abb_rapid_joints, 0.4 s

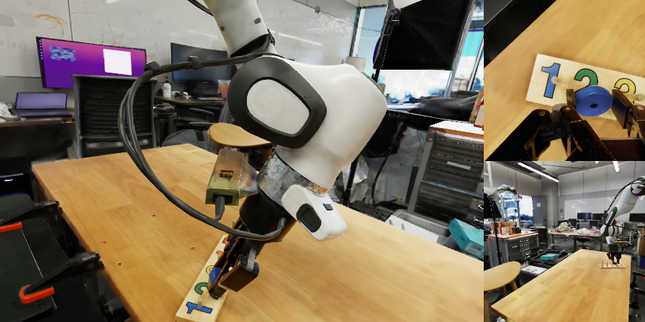R joints -17 30 -18 -123 19 123 -6, 361 -239 33, -30 35 -89, 71 70 4, 38. Camera 124 -507 340, 67 68 -31, 73 -68 8
MoveAbsJ [-17.4,30.1,-18.4,-123.3,18.6,123.4,-5.6], vmax, fine, tool0;
g_MoveTo 37.9;

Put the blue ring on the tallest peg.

MoveAbsJ [-16.8,26.7,-19.3,-124.1,17.1,121.1,-4.4], vmax, fine, tool0;
g_MoveTo 20.3;
